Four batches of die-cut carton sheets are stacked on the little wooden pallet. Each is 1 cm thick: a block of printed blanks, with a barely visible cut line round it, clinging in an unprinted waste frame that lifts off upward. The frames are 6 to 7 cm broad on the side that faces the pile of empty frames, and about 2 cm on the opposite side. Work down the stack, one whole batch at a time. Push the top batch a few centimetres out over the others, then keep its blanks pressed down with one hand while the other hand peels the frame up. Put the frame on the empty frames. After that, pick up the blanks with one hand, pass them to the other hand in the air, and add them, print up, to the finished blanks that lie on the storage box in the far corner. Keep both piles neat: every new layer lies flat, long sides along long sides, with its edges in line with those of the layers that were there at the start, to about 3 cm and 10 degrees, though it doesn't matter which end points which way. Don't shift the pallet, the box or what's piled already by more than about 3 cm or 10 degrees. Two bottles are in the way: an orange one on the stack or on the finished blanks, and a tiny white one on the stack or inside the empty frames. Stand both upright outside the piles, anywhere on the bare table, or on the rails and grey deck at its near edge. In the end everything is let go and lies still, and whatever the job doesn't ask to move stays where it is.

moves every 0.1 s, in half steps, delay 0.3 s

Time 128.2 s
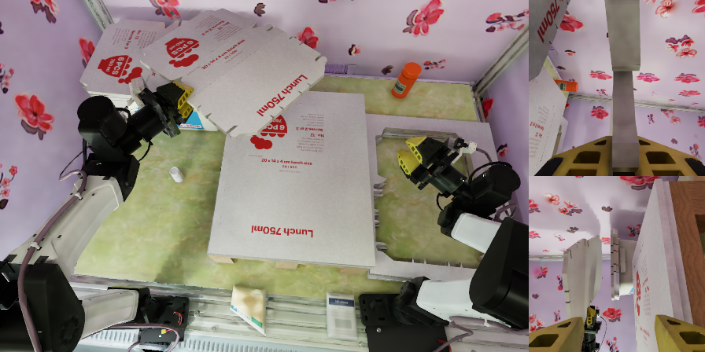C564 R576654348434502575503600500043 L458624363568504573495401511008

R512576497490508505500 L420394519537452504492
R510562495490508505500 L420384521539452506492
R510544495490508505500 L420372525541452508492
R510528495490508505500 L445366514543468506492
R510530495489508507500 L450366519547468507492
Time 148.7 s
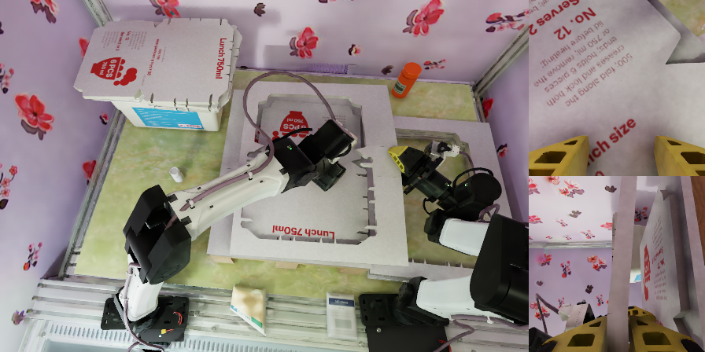C564 R567654345429498571500600502009 L536668339539582541570502429040

R502504504 L493506495
R504504504 L493506495
R502504504 L493506495
R502504504 L493508495
R502504502 L493506495
R502504502 L493506495
R502504502 L493506495
R502504502 L493506495
R506504501 L487478495500500500500
R508504501 L479448496504500498500
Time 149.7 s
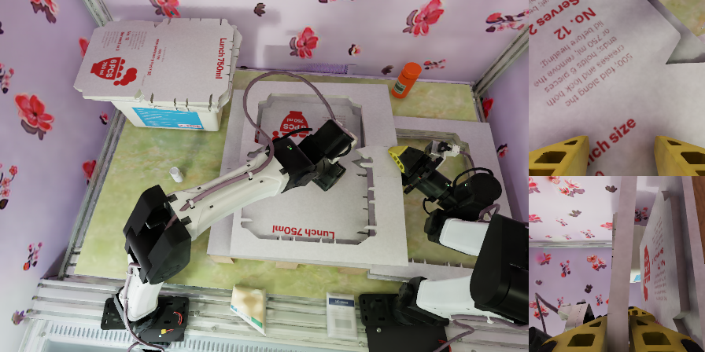C564 R567654345429498571500600503009 L536668339539582541570502429040

R510504501 L477438496506500495500
R520504502496504502491 L472410497507500493500
R528504501 L474382505515498486500
R526504499 L484372516518498482500
R534506496496500502491 L483346526525496473500
R521504494 L498348536529496467500
R509504491498494502491 L512350541532496462500
R495500490498492502491 L521358548534496460500
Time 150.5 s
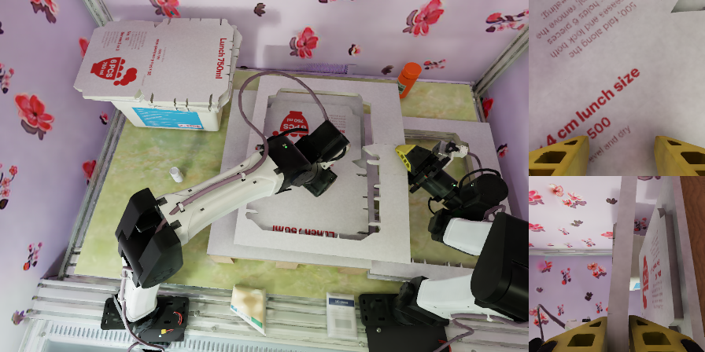C564 R572654346433498574500600503009 L529668333531589534569503428040

R491500489498492502491 L523368550532496462500
R511502489498494502491 L509346551536494458500
R511502491498494502491 L510344553536494458500
R509502493 L513352549534496460500
R503500494 L521374544532496464500
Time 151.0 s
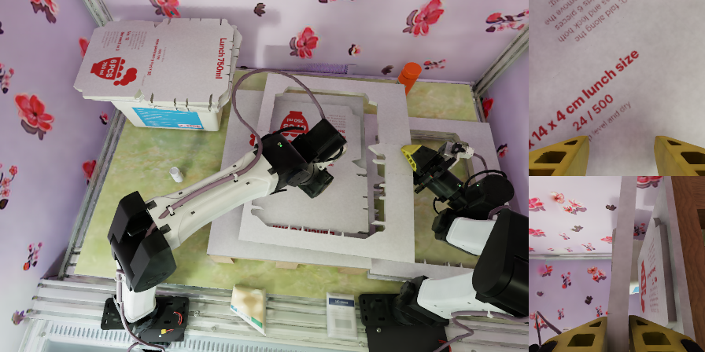C564 R575654346434499575500600502009 L526664332531589533569503427040

R507518493496496502491 L500392540523484469500
R515536494494498503491 L476392541515472470500
R514556495492498501491 L452394541511460471500
R506562495492498501491 L438394543511452471500
R497560492494496499491 L432402541511450473500
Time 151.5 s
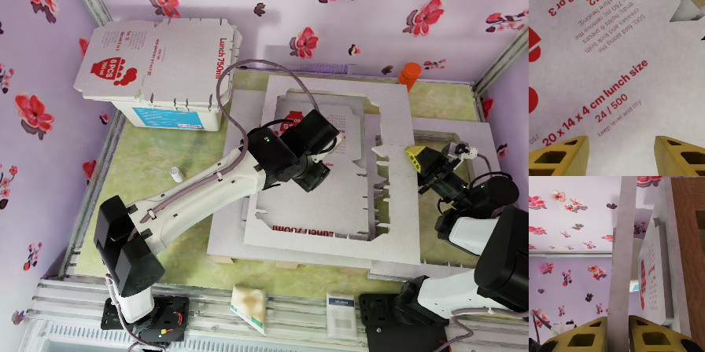C564 R577655345433498574500600502009 L523658333533587536570502429040

R495560490496496496491 L428414540509448475500
R493550489 L426424542510448477500
R493546487 L424428542512446479500
R493534487496498498538 L426428542514446478500
R491526487498498498538 L426428542514446480500
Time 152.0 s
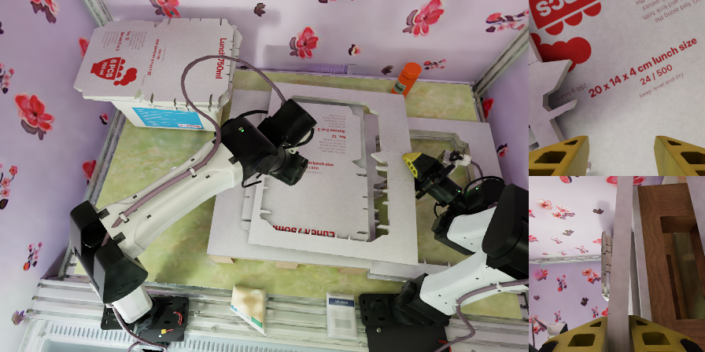C564 R580665346434501575499600498009 L509654334525591534585497447040

R515522492498508498527 L426428542516446480500
R538524498496518498500 L424432544516446482500
R557526502494526501500 L448434542520460482500
R567528507492530501500 L476432541526472481500
R562518512493532493500 L498434538528482483500
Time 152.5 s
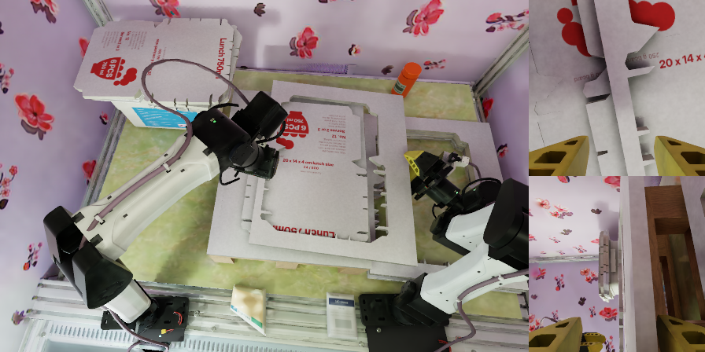C564 R581666346435501576500600499045 L492654335513594531596495472040

R554510514492532485500 L506432540530486483500
R542500516489530473511 L508432541532488482500
R534490515488528461511 L511430543532490481500
R530496513481526456511 L510436541530492483500
R523516510473524457506 L514448539526494483500
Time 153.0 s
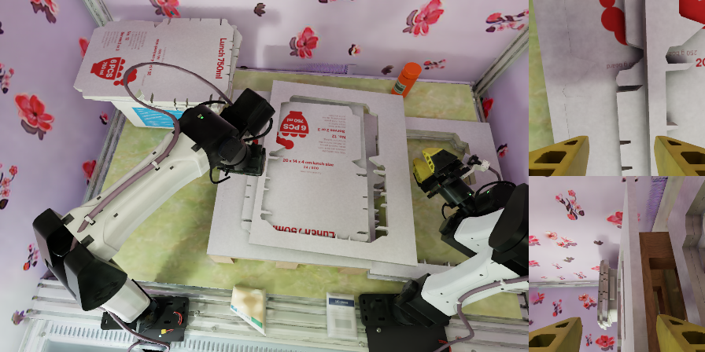C564 R593665349449502586504600500048 L486654335509595530598496483040

R511538507463520458509 L518464538521496486500
R500550504459514458506 L520476534515498488500
R490554501457510454508 L519482528511498491500
R485552496457506452505 L518486520509500491500
R477554492457502450507 L514494515506500495500
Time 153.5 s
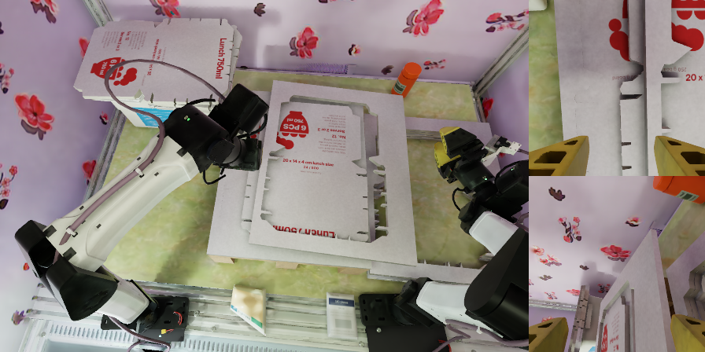C564 R599652354466513593534594499065 L485648337511592538599493486040

R475554489456498448500 L509502507
R472556485458496448506 L504504502
R470554481458494446500 L502506500
R468552479460492446505 L502508498
R468548479462490444500 L502508498
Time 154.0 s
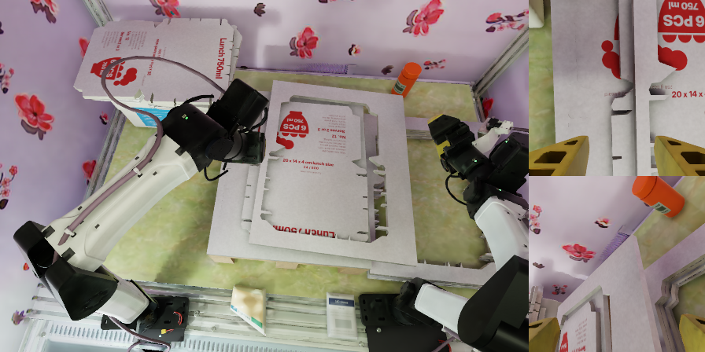C564 R596653359476536590559579484076 L487645340515589543599490487040

R470546479464488443505 L500508498
R471544477466488443500 L500508498
R476544478466486441505 L500508498
R478548478464486442500 L500508498
R492548477469490455500 L500506498
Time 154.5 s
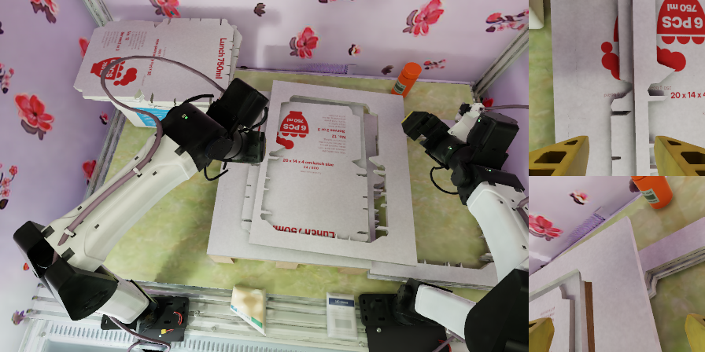C564 R588654361485555582581555478083 L487645340515589543599490487040

R495556476468490459500 L500504498
R497560474468490461500
R492554477468488461500
R490546477473488469500
R494544479473490469506
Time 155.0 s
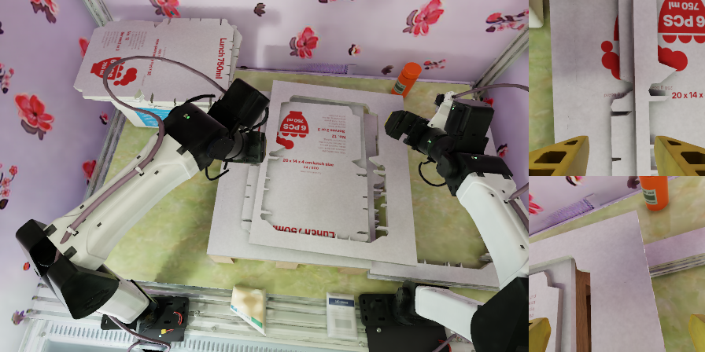C564 R583654362496563577593530480087 L487646340515589543599490487040

R496546478472490467506
R490548479470486465500
R492548477470486467500
R499546476473490475500
R505544473476494480500
